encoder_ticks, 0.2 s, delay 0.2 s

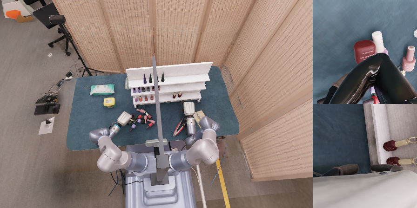R joints 47 -105 -14 -77 -37 108 -18, 438 -209 110, 52 50 -69, 82 -7 56, 22, tips -11 94 114, -30 116 140, -36 77 107, -45 70 82, -59 66 70. L joints -46 -109 46 -46 55 94 -3, 373 200 14, 13 -50 -86, 77 -50 41, 10, tips -2 93 108, 17 109 141, 21 79 91, 37 76 80, 50 77 62. Camera -143 14 1289, 46 -1 -89, -4 -100 0
2584,850,1885,1169,1627,3277,1848,22,-11,94,114,-30,116,140,-36,77,107,-45,70,82,-59,66,70,1523,806,2569,1527,2677,3113,2017,10,-2,93,108,17,109,141,21,79,91,37,76,80,50,77,62

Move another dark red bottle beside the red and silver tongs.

2584,850,1885,1169,1627,3277,1848,28,-11,94,114,-30,115,140,-36,77,107,-45,70,82,-59,66,69,1421,887,2576,1334,2700,3164,2073,0,-2,93,108,17,109,141,21,79,91,37,76,80,50,77,62
